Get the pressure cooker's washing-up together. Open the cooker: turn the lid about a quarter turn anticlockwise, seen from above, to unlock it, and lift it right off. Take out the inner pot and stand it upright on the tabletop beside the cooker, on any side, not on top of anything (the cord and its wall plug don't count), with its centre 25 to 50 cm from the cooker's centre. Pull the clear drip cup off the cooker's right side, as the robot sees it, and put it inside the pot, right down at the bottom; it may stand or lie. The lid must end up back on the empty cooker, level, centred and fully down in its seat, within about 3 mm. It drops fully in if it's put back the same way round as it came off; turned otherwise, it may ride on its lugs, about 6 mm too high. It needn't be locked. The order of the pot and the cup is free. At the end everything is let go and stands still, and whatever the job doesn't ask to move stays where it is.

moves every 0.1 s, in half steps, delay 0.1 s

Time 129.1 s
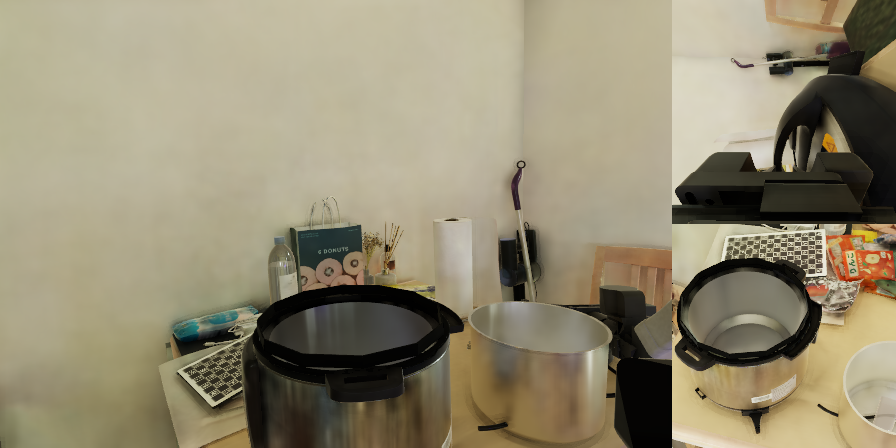C508 R620589458509514599499599486025

R494470502513496501500
R494470502512498500500
R496472500510498501500
R496476500508498502500
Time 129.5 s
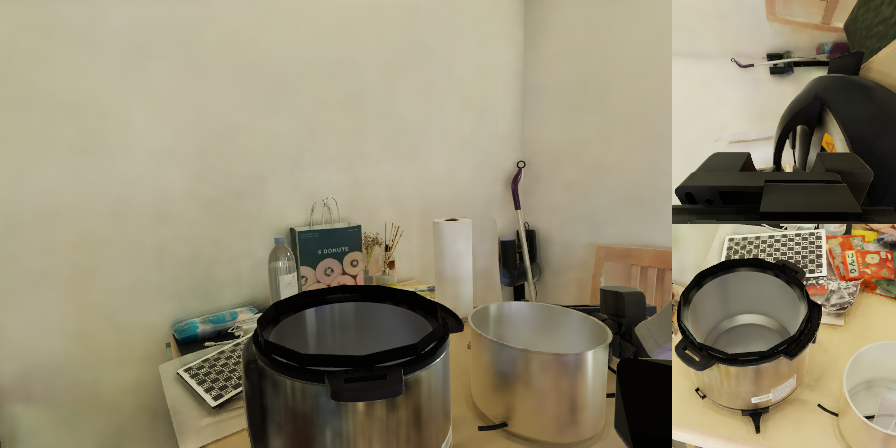C508 R620588458509513599499599487025

R498482501506498501500
R497486502
R498488501
R498490501
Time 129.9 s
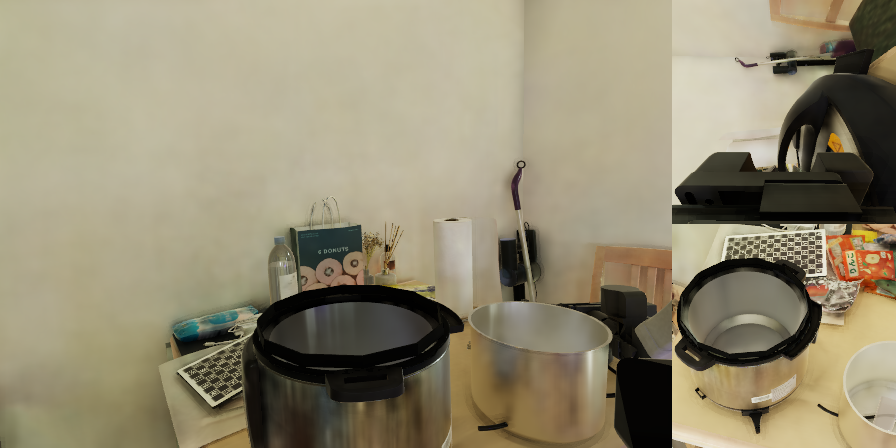C508 R620587458509510599500599490025

R498492501
R499488510
R502486518
R503486519
R502494522
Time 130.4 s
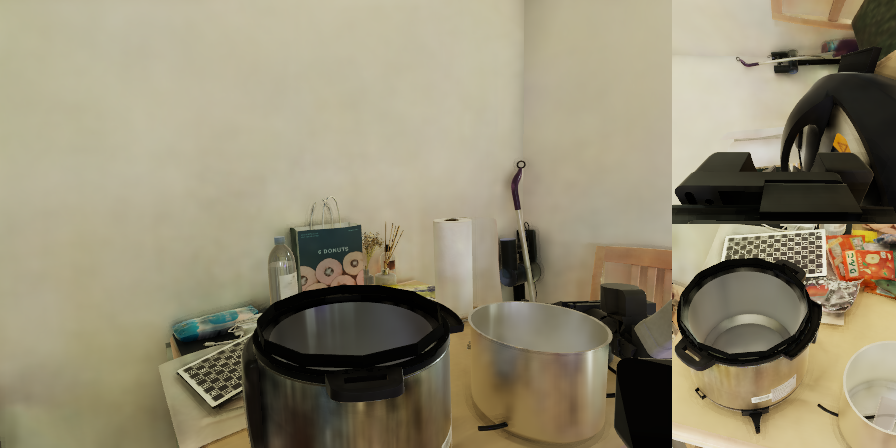C508 R620585459508509599500600491025

R502508522
R503508527
R502508522
R502508522
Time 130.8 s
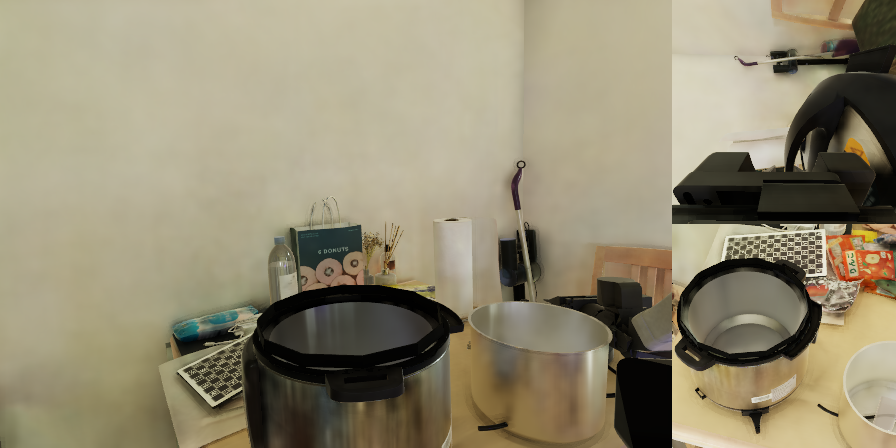C508 R620584461508511599500599489026

R503508524506502501500
R504506521507502500500
R504506517507502500500
R505506511506502501500
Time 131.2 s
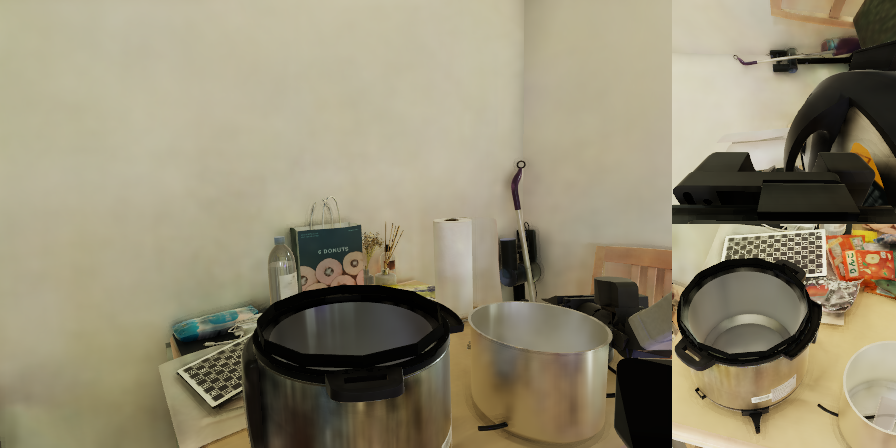C508 R620585463507511599500599489026

R505504511506502501500
R505504511506502501500
R505506511506502501500
R504504510
R503504505
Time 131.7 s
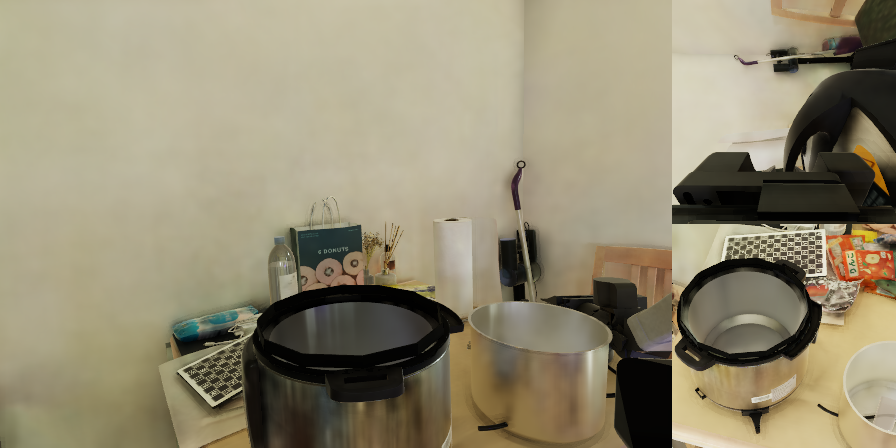C508 R619585464507510599499599490026

R503502501
hold
hold
hold
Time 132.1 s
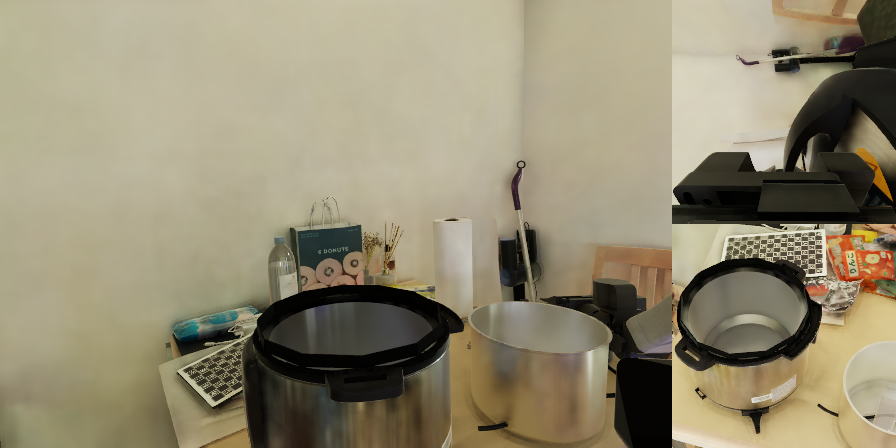C508 R619585465507509599499600491026

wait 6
R500504504502502499493
R501506509504502500493
R501502509
R500492507
R497498502
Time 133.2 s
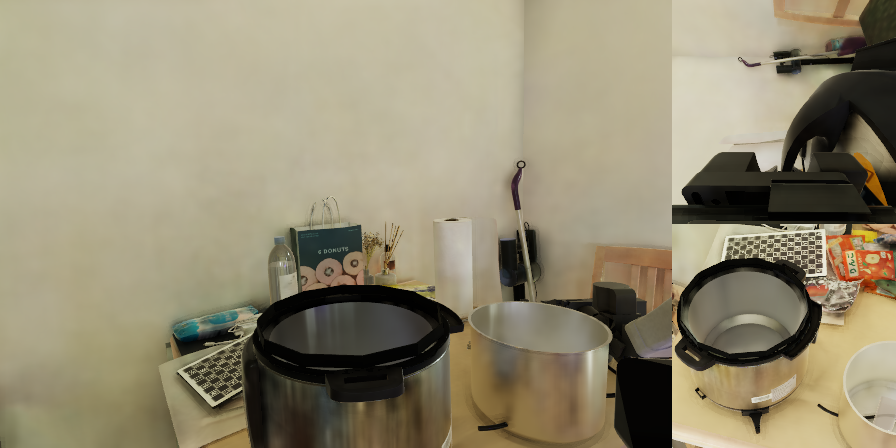C508 R620586465509507599499600493020

R497498502
R497498502
R497498502
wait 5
R501498502500498500480
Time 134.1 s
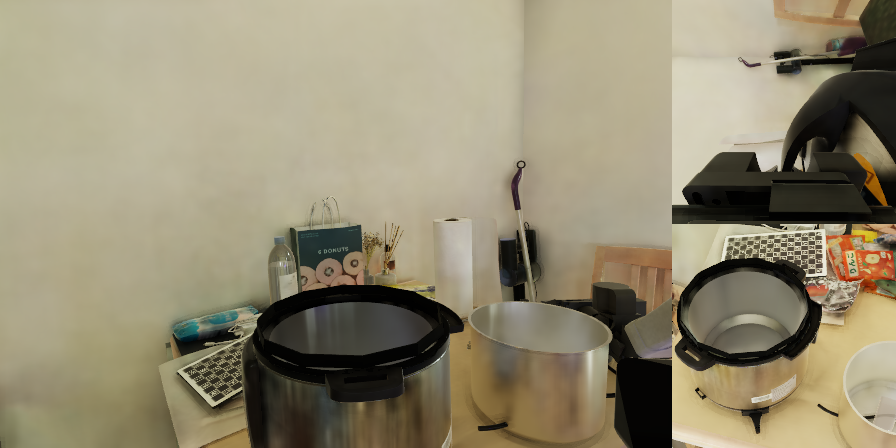C508 R620586465509507599499600493020

R501498502500498500480
R498492501501498497488
R496494500501498497488
R496494500501498497489
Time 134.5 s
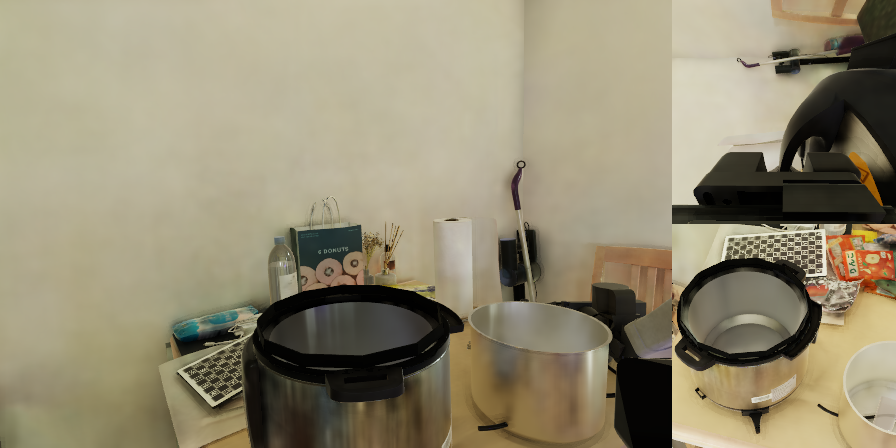C508 R620586466509507599498600493012

R498494501
R498494501
R500494500
R500496500
hold
R498496501
R498496501
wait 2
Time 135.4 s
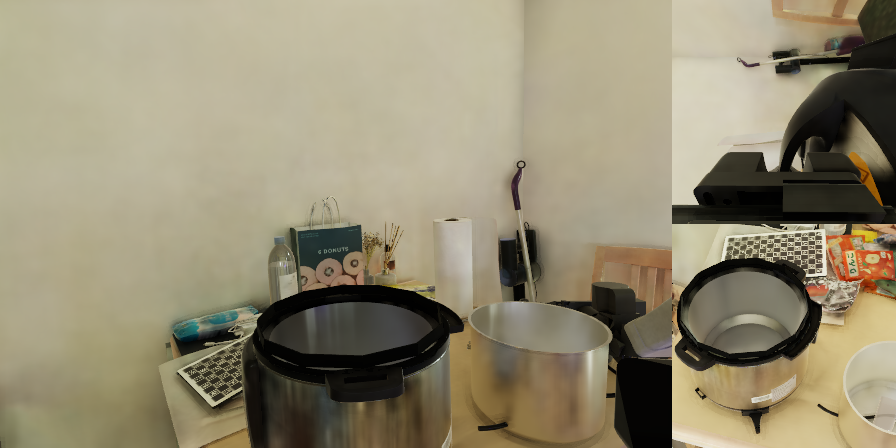C508 R620586466508507599498600493012

hold
R500458496507500500490
R498420494514500500490
R499378491515500502490
R500338486518500503490
R501340487518500503490
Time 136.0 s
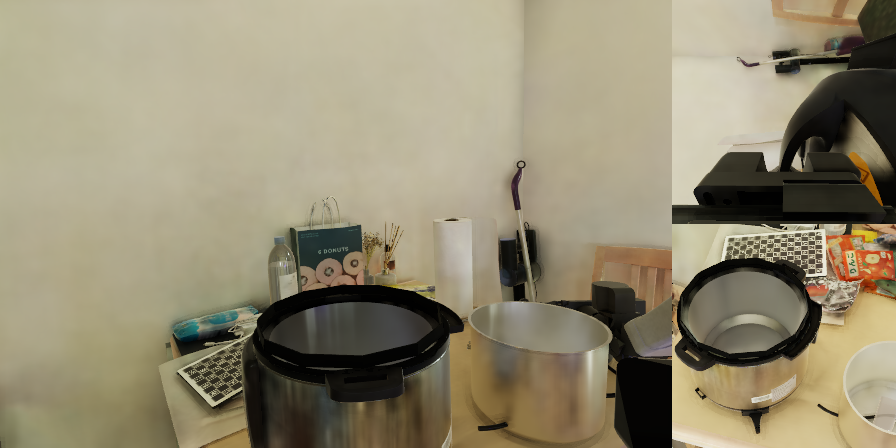C508 R620586466508509599499600491012

R501346490523500502490
R502356492528500503490
R502316489529502505490
R502316489529502505490
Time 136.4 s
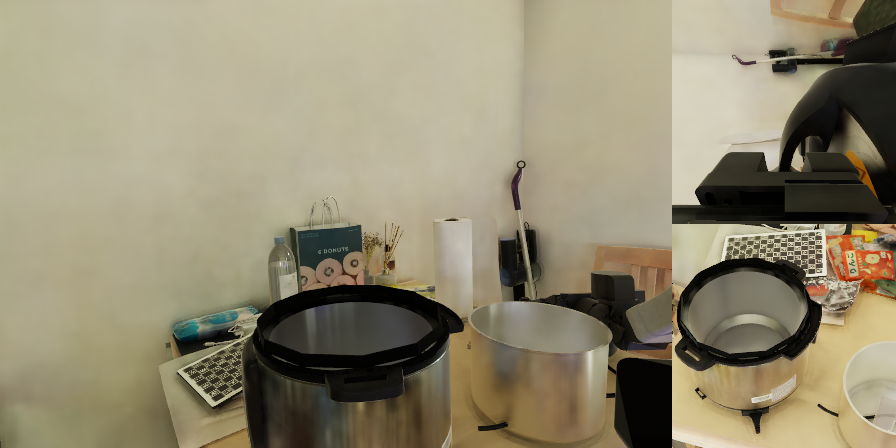C508 R619583465508513599500599487011

R502320489532502506490
R502324489538502507490
R502328492540502507490
R502330492540502507490
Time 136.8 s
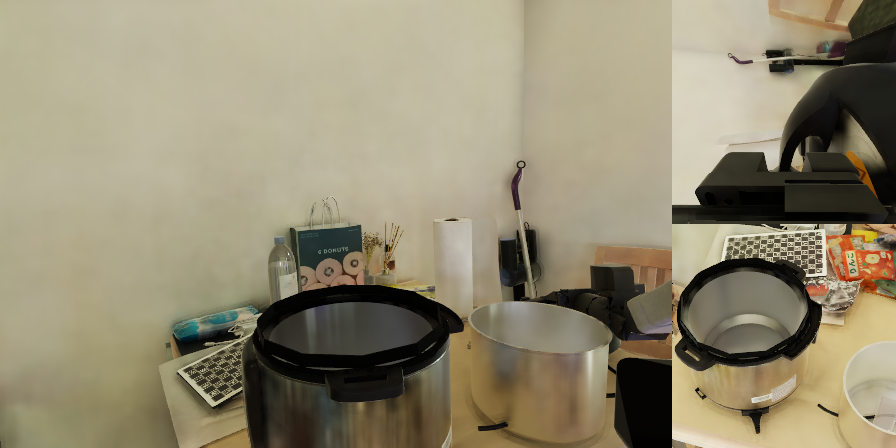C508 R620582464508518598502598482011

R503330493540502507490
R501330494540502507490
R501334497542500506490
R502342499540500507490
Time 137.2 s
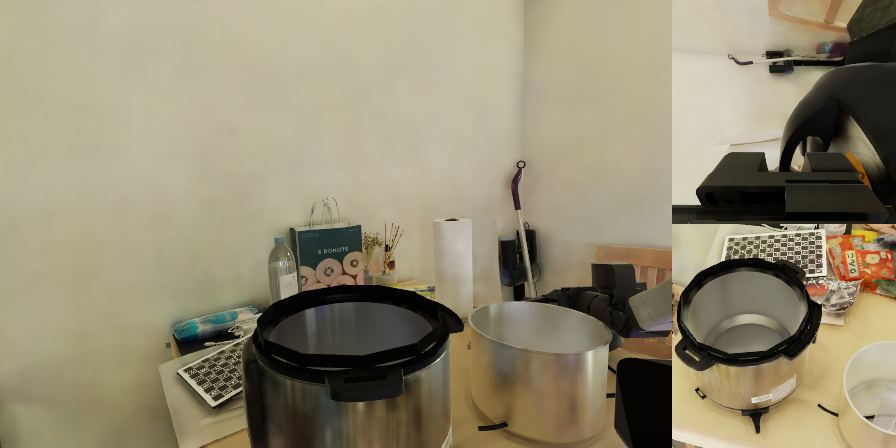C508 R620580463508518598501598482010

R500310496539500506490
R500338496535500503490
R500330488529500501490
R500332486523500499490
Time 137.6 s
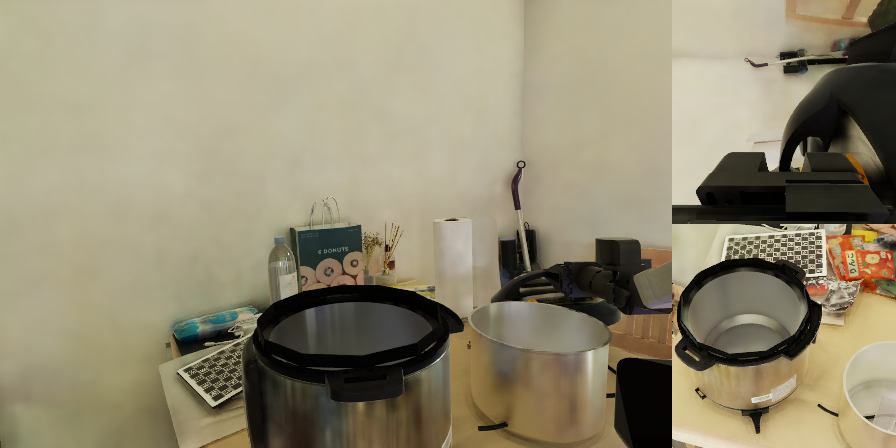C508 R620558463509507599498600494010

R501340476516498499490
R501342471512496500490
R500340455512494500490
R500340441512492500490
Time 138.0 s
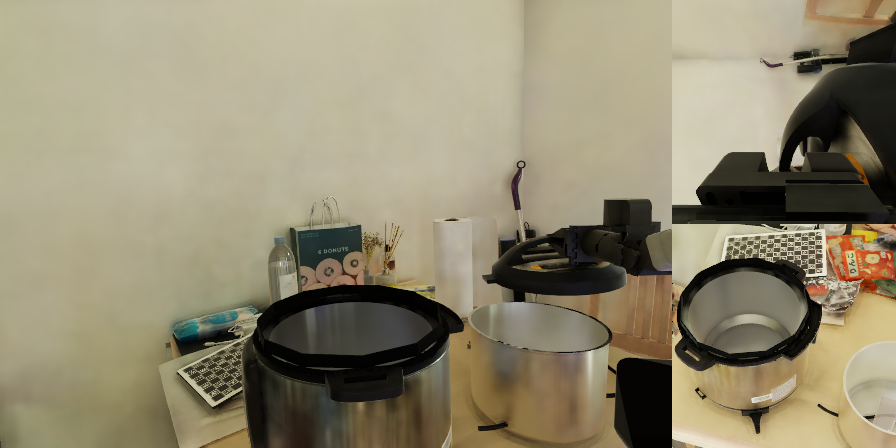C508 R619541459508505600498600495010

R501342423512492500490
R501350409512490500490
R501408435507492500490
R500466474503494501490
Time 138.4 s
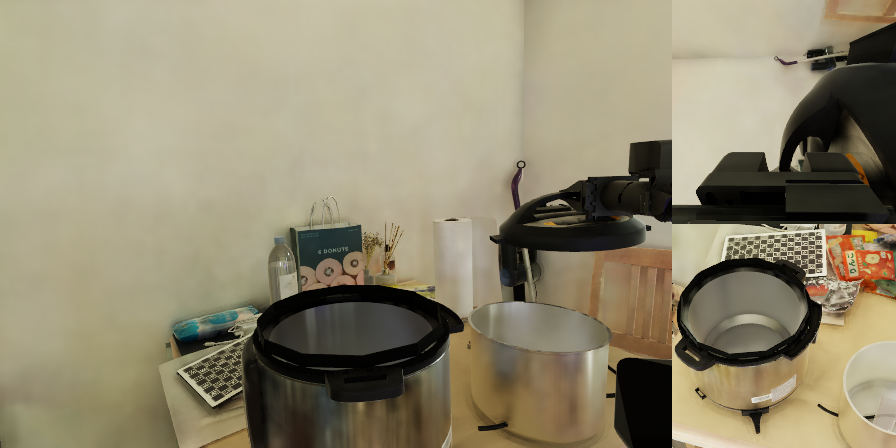C508 R620514446505499600497600501010

R500522507
R499566529490496499490
R501576535488498500490
R503568534490498499490
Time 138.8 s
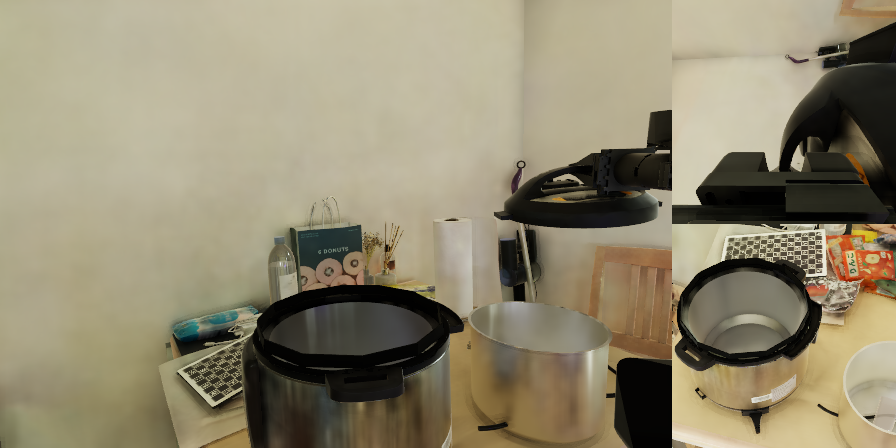C508 R619505441504496600497600504010

R503560531493500500490
R504552528
R503532519
R503506508
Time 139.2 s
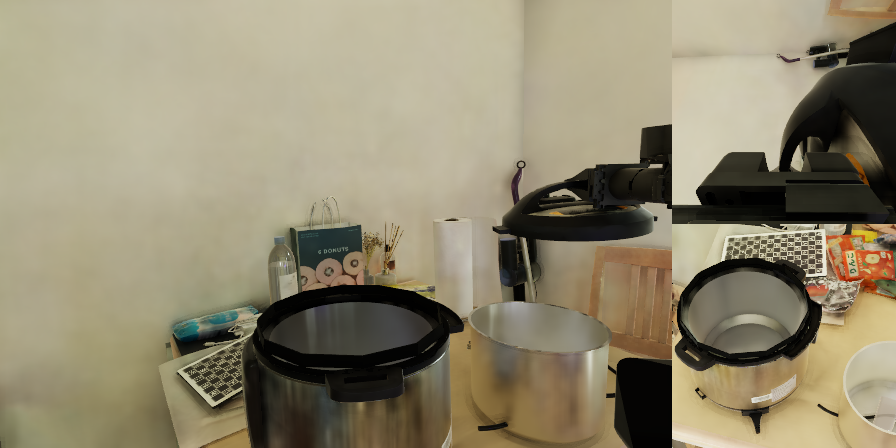C508 R619513444503502600496600499010

R502482499508500497490
R501466494511500498490
R500464493511500498490
R500464493511500498490
R500464493511500498490
R500464493511500498490
R500466493511500498490
R498466494511500498490
R498466494511500498490
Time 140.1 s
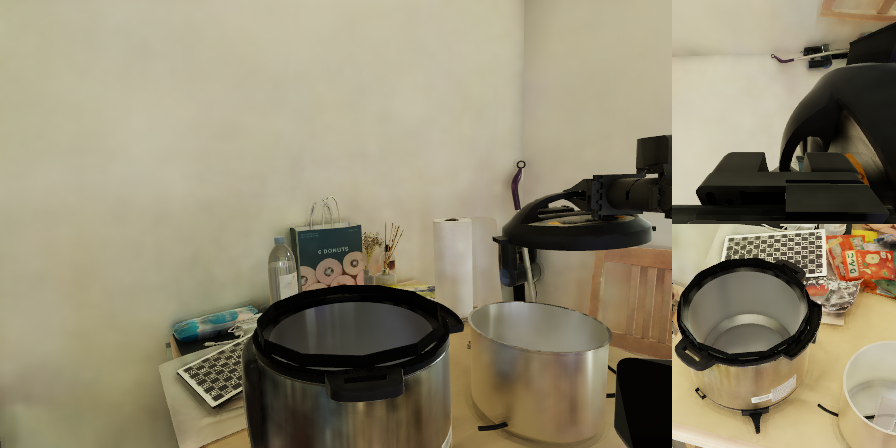C508 R620517445503504600497600496010

R473464479511500498490
R445464466512498500490
R427464452510498501490
R432464460510498501490
R422466460510496501490
R422470460510498501490
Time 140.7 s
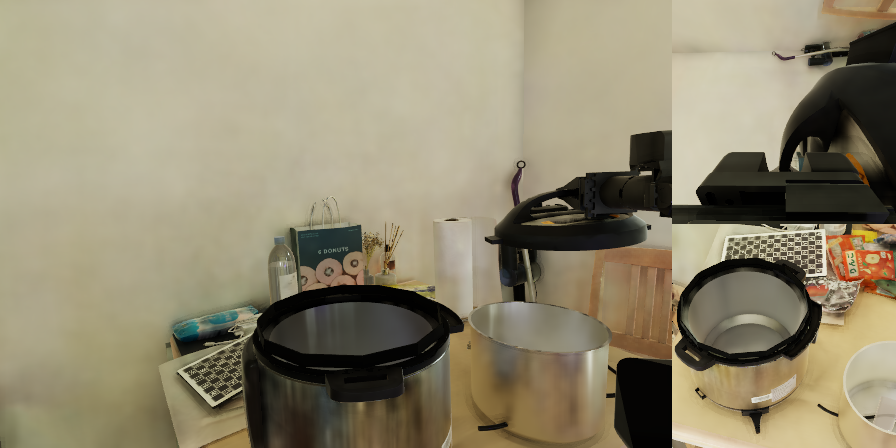C508 R611515440502503600498600497010

R425482453507502500490
R425488453
R420490454
R420490454
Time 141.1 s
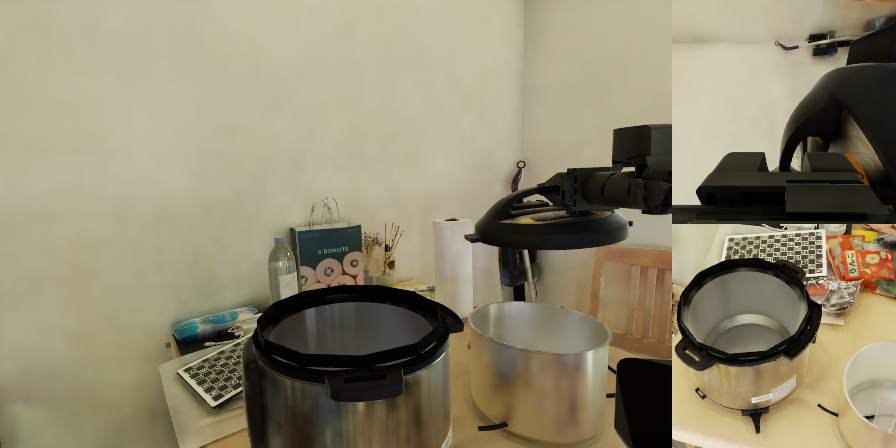C508 R597513433500502600498600498010

R449490468506504501490
R453490468506504501490
R450490466506504501490
R443494458506508501490
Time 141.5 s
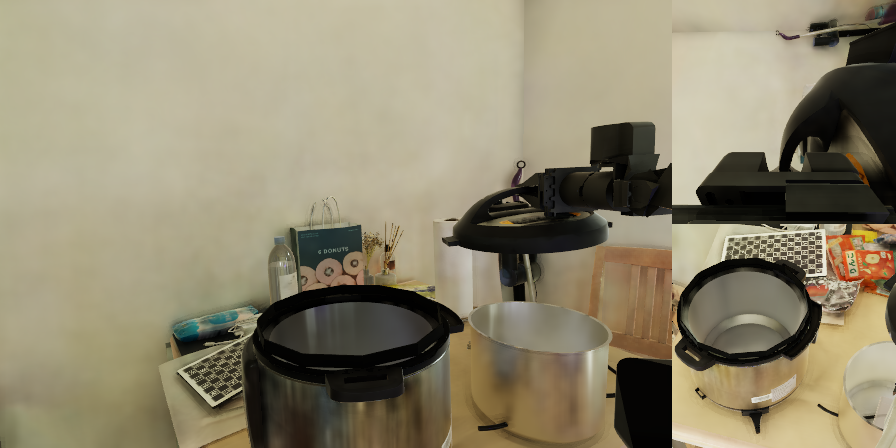C508 R586512428497501600499600499010

R456494469506508501490
R444492465506504501490
R438492462
R432494456506504501490
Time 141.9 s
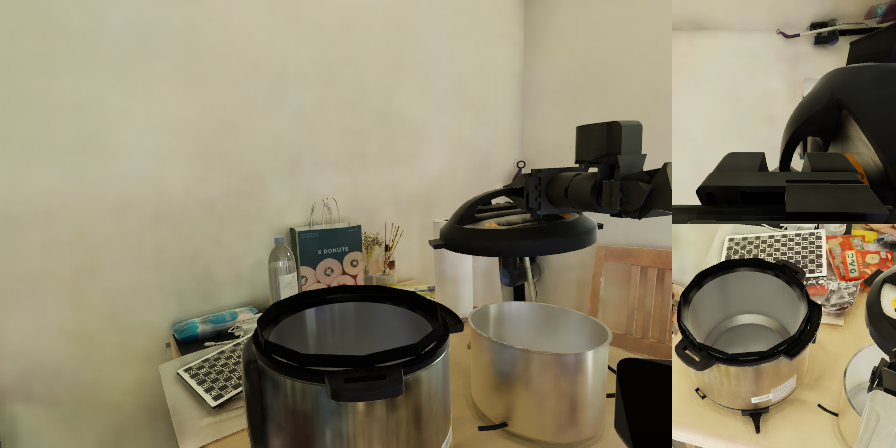C508 R577512423498501600500600499010

R452496466504504502490
R450496466504504502490
R447496465504504502490
R439498461504506502490
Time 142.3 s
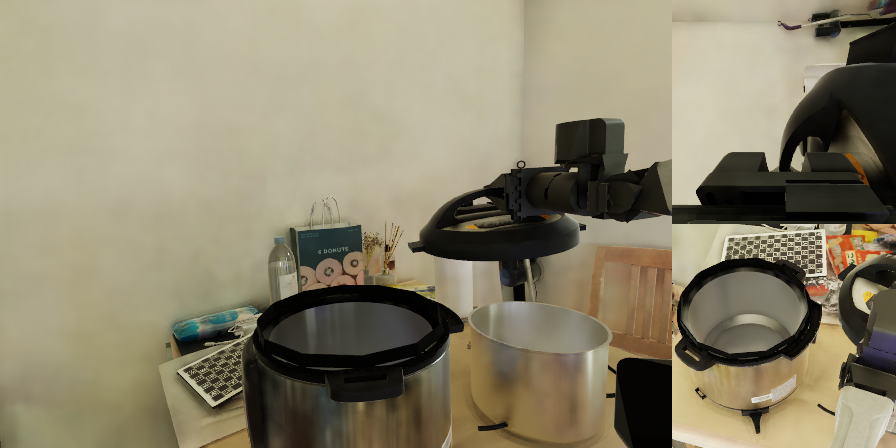C508 R566511417496501600500600499010

R430500454504506502490
R422502452
R421502451503502501490
R450502466
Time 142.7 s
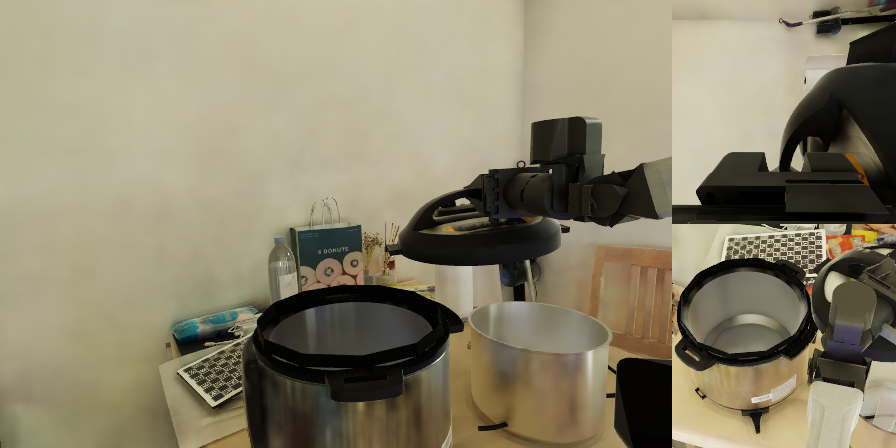C508 R554511410497500600500600500010

R455504470503504501490
R450506470
R441506467501508502490
R446508471
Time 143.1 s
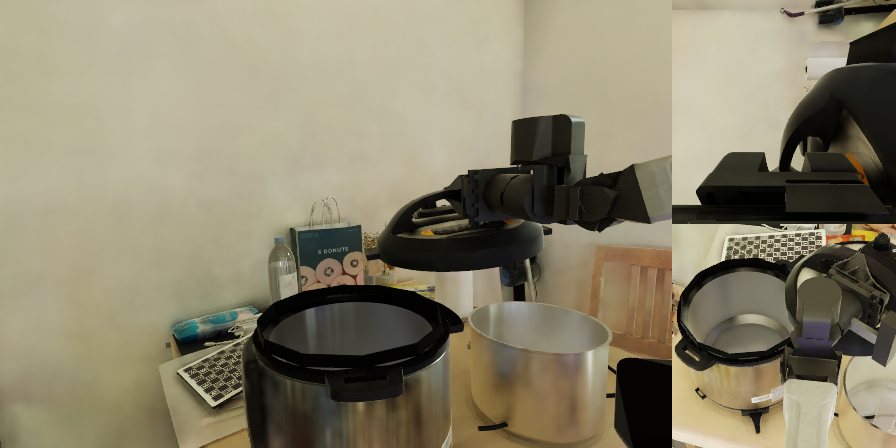C508 R545510404495499600501600501010

R431510470501500502490
R424512470
R418512472
R433514484
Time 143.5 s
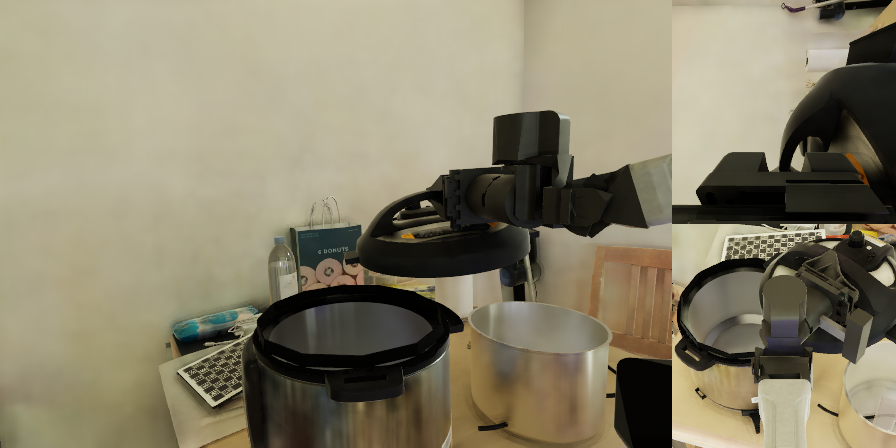C508 R535509397494498600500600502010

R427522482500502500490
R422530481
R416534480498502497490
R407538474
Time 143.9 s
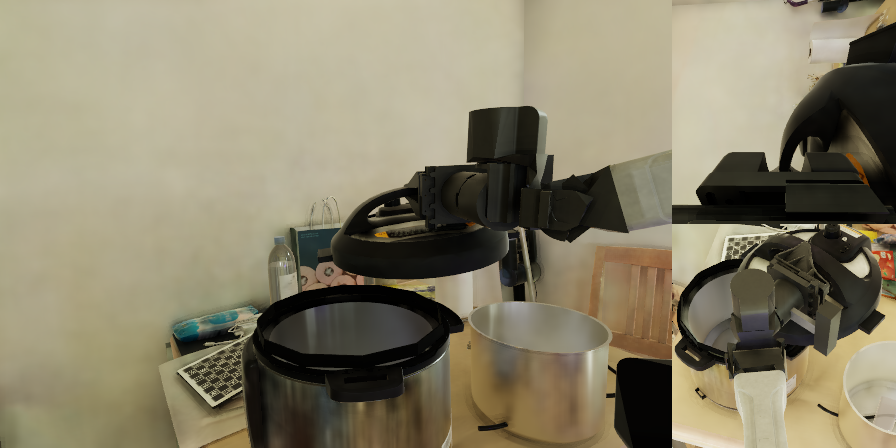C508 R524508391494496600499600504010

R401540468495498496490
R417540475
R425544479
R435550484496502493490
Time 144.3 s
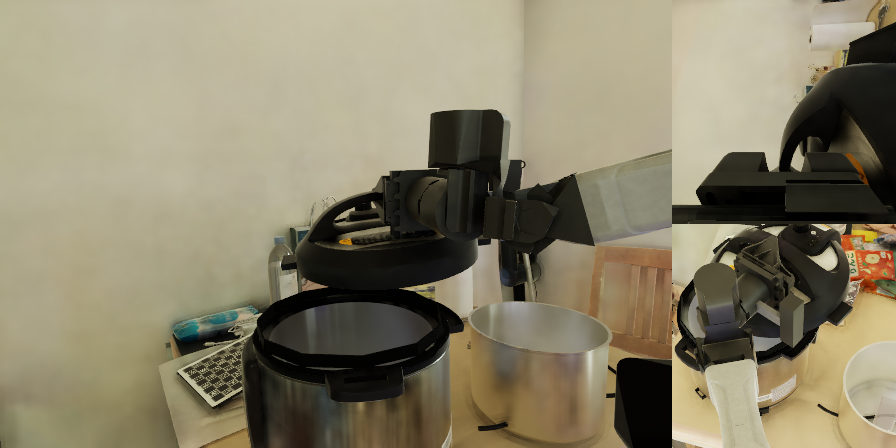C508 R511508384490495599498600505010

R441554490496504493490
R452554495496504493490
R455554496496502493490
R458552494496500493490
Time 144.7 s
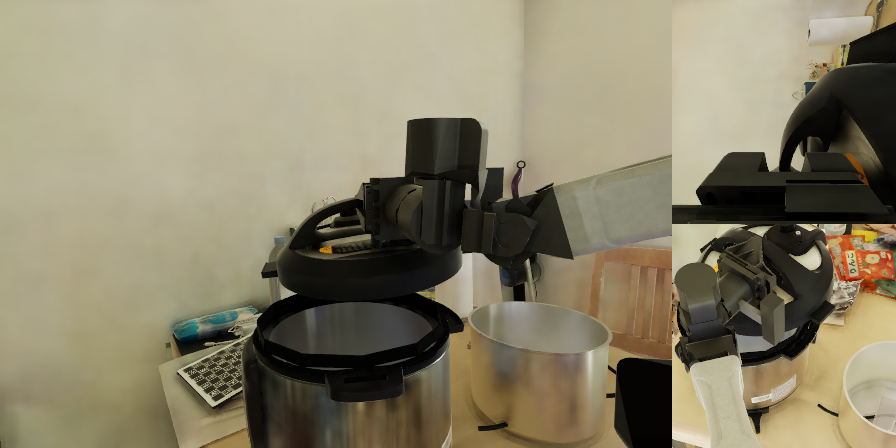C508 R507510382491495599498600505010

R459548495497500495490
R458546494
R458546494
R458546494497500495490
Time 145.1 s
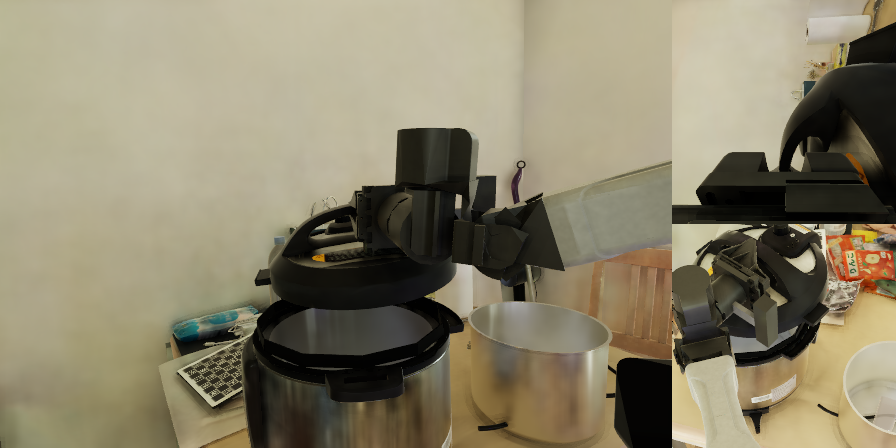C508 R505512381491495600498600505010

R460548493496498493490
R461548494496498493490
R467546497496500493490
R469544501496500493490
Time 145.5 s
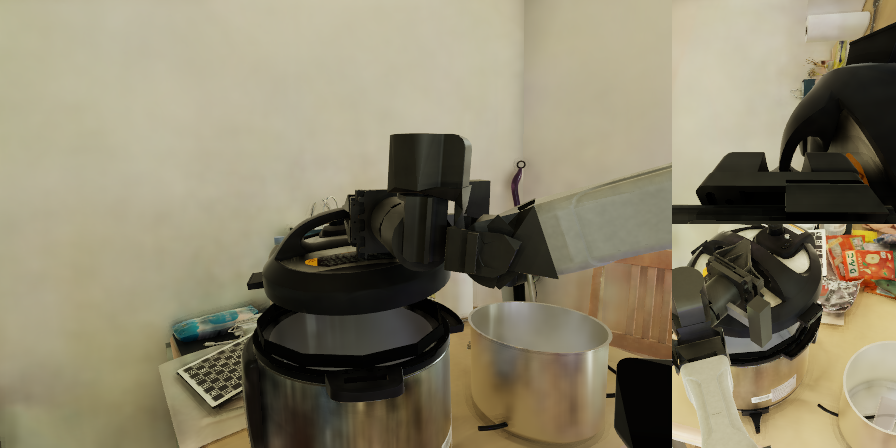C508 R502513380491495599497600505010

R472542501496500493490
R472542501497500492490
R472542501497498492490
R471542499496498493490
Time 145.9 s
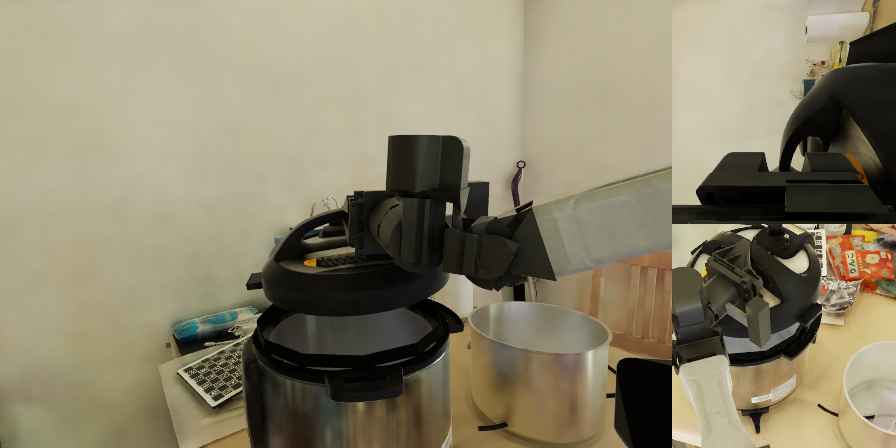C508 R502513380492495600497600505010

R473542498495498492490
R480534498495498492490
R491520496497498495490
R500504500
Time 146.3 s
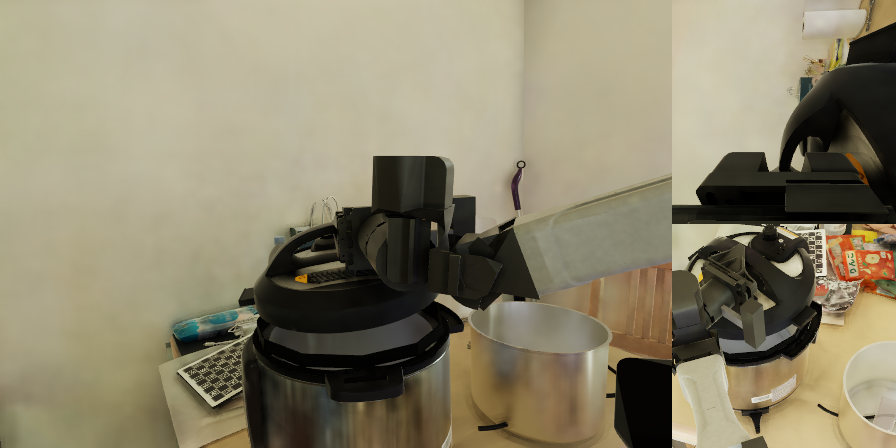C508 R499519380491496599500600504010

R507494503
R507494503
R507494503
R506494501
R504494500
R504492500
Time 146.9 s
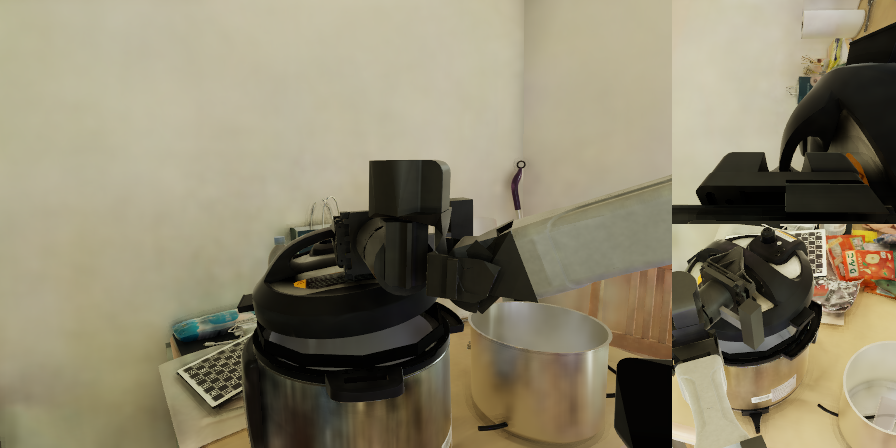C508 R498520380490497599501600503010

R503492498
R503492498
R503490498
R503490498
R504496500498500504490
R506502498496500505490
